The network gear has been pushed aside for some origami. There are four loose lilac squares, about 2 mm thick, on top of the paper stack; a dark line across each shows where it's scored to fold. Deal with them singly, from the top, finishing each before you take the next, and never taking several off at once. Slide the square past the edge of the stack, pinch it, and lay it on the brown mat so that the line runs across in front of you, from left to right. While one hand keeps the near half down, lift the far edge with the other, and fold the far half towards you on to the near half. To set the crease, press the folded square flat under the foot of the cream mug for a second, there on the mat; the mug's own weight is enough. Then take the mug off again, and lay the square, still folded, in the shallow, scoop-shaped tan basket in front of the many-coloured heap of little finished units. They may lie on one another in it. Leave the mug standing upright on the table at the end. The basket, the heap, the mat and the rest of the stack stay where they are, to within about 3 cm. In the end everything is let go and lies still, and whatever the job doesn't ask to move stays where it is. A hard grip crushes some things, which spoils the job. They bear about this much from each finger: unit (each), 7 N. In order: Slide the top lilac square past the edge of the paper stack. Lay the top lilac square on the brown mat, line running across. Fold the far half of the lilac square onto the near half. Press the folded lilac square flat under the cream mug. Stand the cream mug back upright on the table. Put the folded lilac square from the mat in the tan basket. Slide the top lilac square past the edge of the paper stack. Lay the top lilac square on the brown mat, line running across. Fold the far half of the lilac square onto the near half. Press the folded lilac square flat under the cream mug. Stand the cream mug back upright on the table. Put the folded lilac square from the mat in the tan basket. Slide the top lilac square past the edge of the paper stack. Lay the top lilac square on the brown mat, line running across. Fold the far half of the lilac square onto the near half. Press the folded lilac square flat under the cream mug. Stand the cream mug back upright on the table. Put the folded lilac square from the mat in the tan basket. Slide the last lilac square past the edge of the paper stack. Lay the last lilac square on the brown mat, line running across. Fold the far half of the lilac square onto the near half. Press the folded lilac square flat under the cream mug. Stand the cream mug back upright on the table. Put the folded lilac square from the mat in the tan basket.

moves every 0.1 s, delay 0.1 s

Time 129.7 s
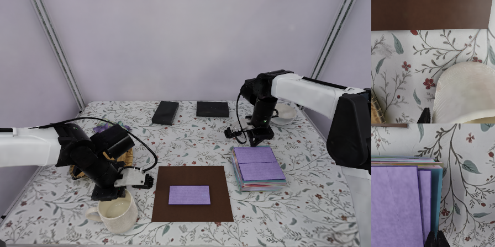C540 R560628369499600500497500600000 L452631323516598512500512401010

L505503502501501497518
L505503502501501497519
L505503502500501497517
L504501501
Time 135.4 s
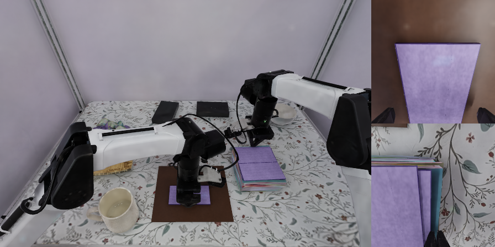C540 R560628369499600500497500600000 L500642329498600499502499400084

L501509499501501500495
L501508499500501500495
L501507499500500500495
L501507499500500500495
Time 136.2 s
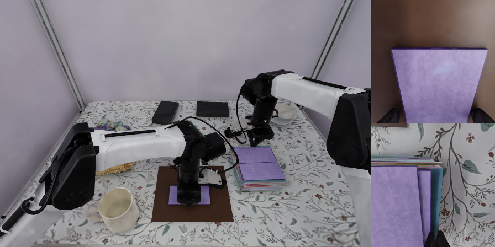C540 R560628369499600500497500600000 L500644329498600500502500400073

L499502499499500500495
L499502499499500500495
L499502499499500500495
L499502499499500500495
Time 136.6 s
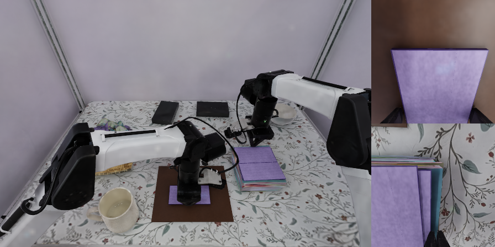C540 R560628369499600500497500600000 L500644329498600500502500400067

L499502499499500500495
L499502499499500500495
L499502499499500500495
L499502499499500500495
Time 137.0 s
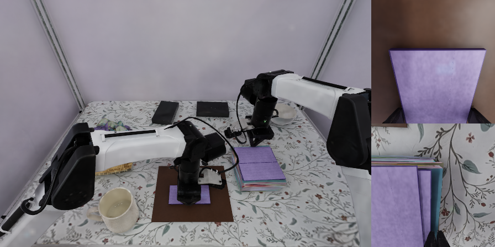C540 R560628369499600500497500600000 L500644329498600500502500400064

L499502499499500500509
L499502499
L499502499
L499502499
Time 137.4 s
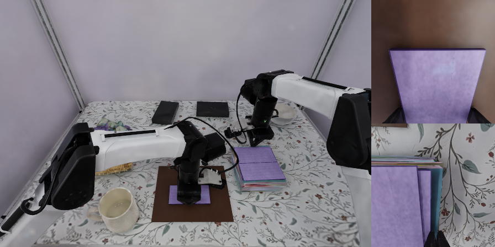C540 R560628369499600500497500600000 L500644329498600500502500400064

L499502499
L499502499
L499502499
L499502499
L499502499
L499502499
L499502499
L499502499
L499502499
R500496500 L500493500500500498500
R500492500 L502485500501500497500
R500494500 L504473501503500494500
R500496501 L506460502504500491500
R499498503 L495451506504499492500
R499499503 L486442511504499492500
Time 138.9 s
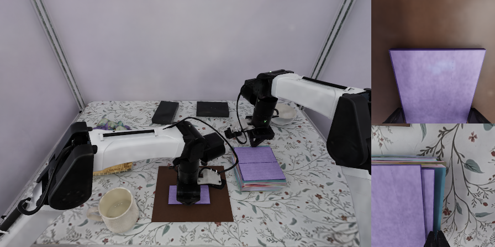C540 R560628368499600499497501600000 L500643329499600501502501400064

R499499503 L480440514504498493500
R499499503 L473443518504498494500
R499499503 L465448520503497496500
R499499503 L459453519503498498500
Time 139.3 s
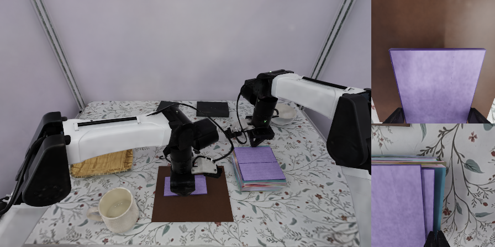C540 R560628368499600499497501600000 L496632332504600504504504400064

R499499503 L467460514
R499499503 L467464515503500498500
R499499503 L464468516503500498500
R499499503 L456471519503499499500
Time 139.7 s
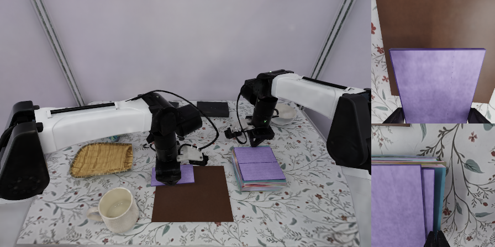C540 R560628368499600499497501600000 L486625335504600504507504400064

R499500503 L464471519503499498500
L466472521504499497500
L465476520505500497500
L458480521504500498500
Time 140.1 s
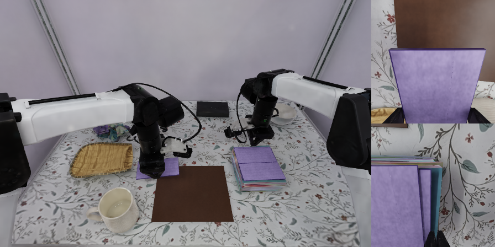C540 R560628369499600500497500600000 L475623340502600504510504401064

L467479519505500497500
L469477523506500496500
L469479522506501496500
L462481524506501496500
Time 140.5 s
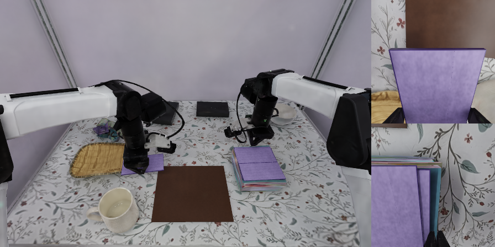C540 R559628369499600500497500600000 L463623344501600503513503401064

L468481522506500496500
L468480522506500496500
L469481522506501497500
L462483524506501497500
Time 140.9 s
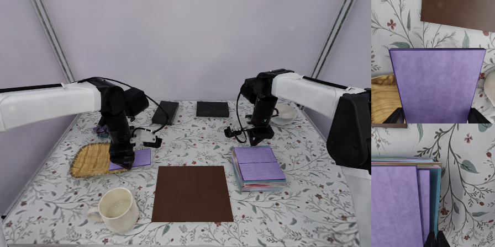C540 R559628369499600500497500600000 L452622349501600504515504401064

L467483521506501497500
L468487521506501497500
L470491522507501497500
L465495524506501498500
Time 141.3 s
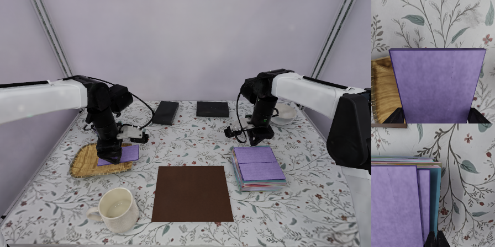C540 R559628369499600500497500600000 L441623354501600505517504402064

L471493522506500498500
L473497523507500498500
L475504522507501498500
L470511523506501498500
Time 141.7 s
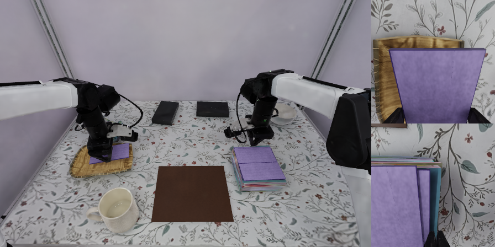C540 R559628369499600500497500600000 L432627358501600506520505402064

L476505522506500498500
L482513518501501500500
L491524510496502502500
L494525505494503502500
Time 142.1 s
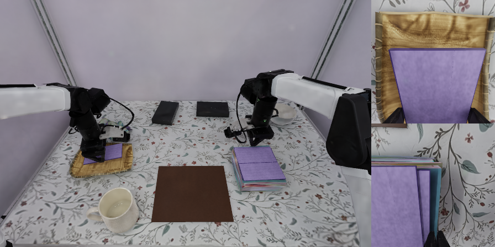C540 R560628369499600500497500600000 L424632362501600507522506403064

L495522503494502502500
L497513504496502501500
L497504505
L497500506
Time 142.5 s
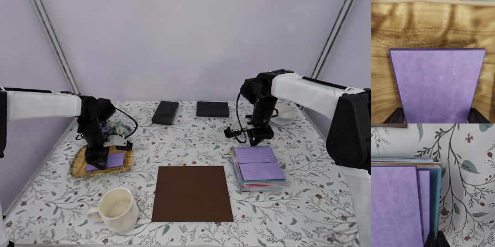C540 R560628369499600500497500600000 L423641360498600498520498402064

L498494508501501499514
L498493508502500499513
L498493508502500499509
L498494505
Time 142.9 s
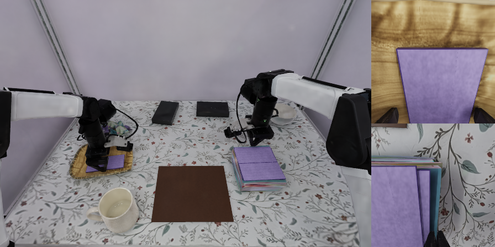C540 R560628369499600500497500600000 L423642361498600498519498402077

L499495505
L500495503
L501486502503500499500
L502478501505500498500
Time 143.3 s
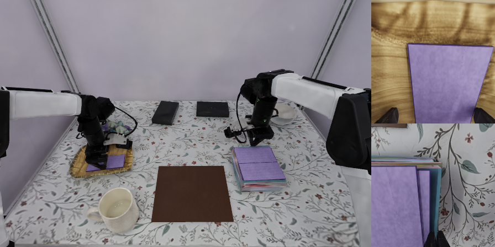C540 R560628369499600500497500600000 L423641363499600500519500402077

L502476501506500498500
L502470503508500497500
L502467503509500497500
L502469503508500497500
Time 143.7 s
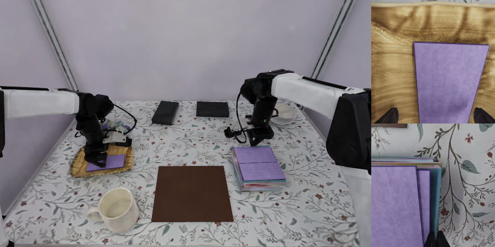C540 R560628369499600500497500600000 L423638364500600503519503402077

L502473501507500497500
L501477501506500498500
L501478501506500498500
L501478501506500498500
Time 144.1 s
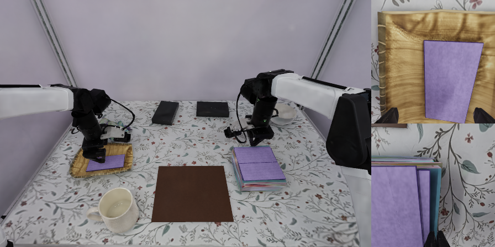C540 R560628369499600500497500600000 L423633365501600508519508402077

L502477501506500498500
L502478501506500498500
L501480500505500498500
L501483500504500498500
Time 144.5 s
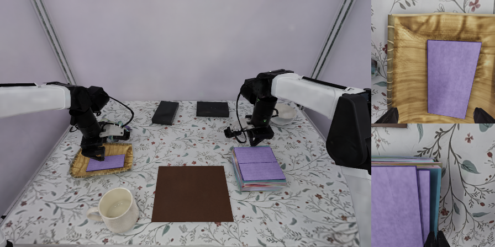C540 R560628369499600500497500600000 L423630365502599510519510402077

L501485500504500498500
L501486500504500498500
L501486500504500498500
L501486500504500498500
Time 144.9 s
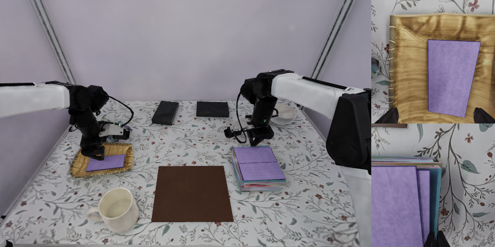C540 R560628369499600500497500600000 L423630365502599511519510402077

L501488500503500499500
L501494499
hold
L501503499
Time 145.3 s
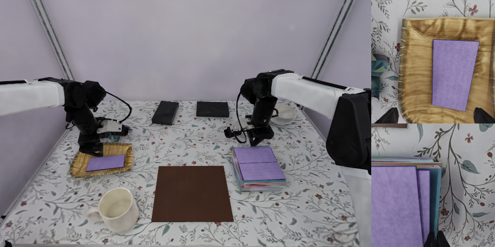C540 R560628369499600500497500600000 L424626365503599515519514403077

L501503499
L501503499
L501503499
L501503500
L501503500
L501503500
L501503500
L500502500
R500500499500500500540 L513497495503501499484
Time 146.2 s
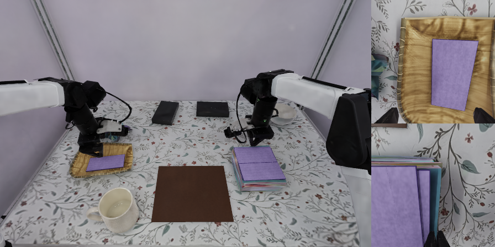C540 R560628369499600500497500600000 L424626365503599515519514403077

R500500499500500500540 L526492489507503498484
R500500499500500500540 L525491489507503498490
R501500499500500500540 L531485486511503497500
R501500499500500500538 L532478491515502496500
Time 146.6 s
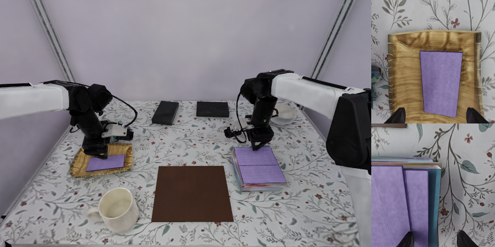C540 R559628369499600500497500600051 L430626361504599515514514402061

R501500499500500500521 L535476490517502495500
L540476490519503495500
L542478491519502495500
L541481492519501495500
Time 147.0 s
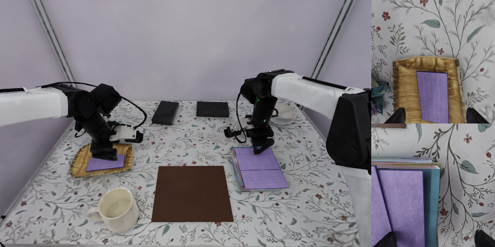C540 R559628369499600500497500600080 L442621356509596525509524403061

L528485499516499496500
R500499498 L528486500516499496500
R500499498 L530486500517499495500
R500498498 L538486497519500494500
